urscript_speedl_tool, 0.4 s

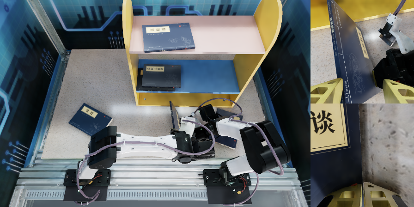R 126 934 340, -67 74 -3, 74 67 4, 0. L 100 810 325, 4 69 72, 98 12 -17, 44. Camera 945, -1 86 50, 100 1 0

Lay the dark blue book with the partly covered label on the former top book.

speedl(in_tool([0.056, -0.020, -0.037, -0.08, 0.14, -0.03]), a=5) # right
rq_move(253) # right
speedl(in_tool([-0.001, 0.000, 0.000, 0.00, 0.00, 0.00]), a=5) # left
rq_move(135) # left
